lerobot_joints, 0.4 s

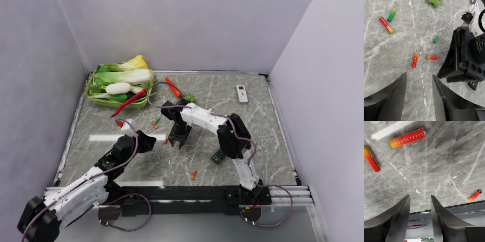R joints 48 124 101 -70 -2 71, 232 16 59, -6 0 -100, -38 -93 3, 33. L joints -37 42 15 5 -11 -42, 231 142 124, 84 -40 -35, -15 -81 57, 39. Camera -181 20 953, 52 -3 -85, -1 -100 2
{"right_j1.pos": 47.9, "right_j2.pos": 123.8, "right_j3.pos": 100.9, "right_j4.pos": -70.5, "right_j5.pos": -2.3, "right_j6.pos": 70.7, "right_grip.pos": 37, "left_j1.pos": -36.7, "left_j2.pos": 41.8, "left_j3.pos": 15.3, "left_j4.pos": 4.8, "left_j5.pos": -10.9, "left_j6.pos": -41.7, "left_grip.pos": 43}

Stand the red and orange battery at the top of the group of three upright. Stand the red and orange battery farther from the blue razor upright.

{"right_j1.pos": 47.3, "right_j2.pos": 110.2, "right_j3.pos": 80.7, "right_j4.pos": -62.7, "right_j5.pos": -7.9, "right_j6.pos": 75.5, "right_grip.pos": 43, "left_j1.pos": -44.2, "left_j2.pos": 52.9, "left_j3.pos": 14.0, "left_j4.pos": 15.4, "left_j5.pos": -20.9, "left_j6.pos": -31.9, "left_grip.pos": 42}
